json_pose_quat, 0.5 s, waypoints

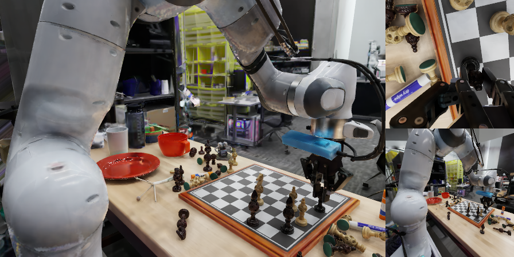R 587 -135 65, -1 0 -100, 24 97 0, 21. Camera -67 -381 409, 63 73 -25, 76 -66 -1
{"arm": {"position": [0.587, -0.135, 0.065], "rotation": [0.007, -0.121, -0.993, 0.001], "gripper": 0.021}}

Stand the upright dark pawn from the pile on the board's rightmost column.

{"arm": {"rotation": [0.002, -0.119, -0.993, 0.002], "gripper": 0.046}}
